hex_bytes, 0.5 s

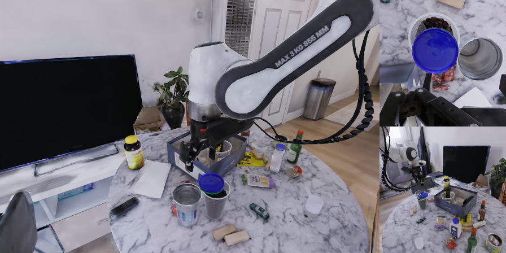R 33 362 459, -2 100 2, -78 0 -63, 87. Camera 589, 0 45 89, 100 1 0

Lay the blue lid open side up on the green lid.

7FE7FC80D8017F77F9004
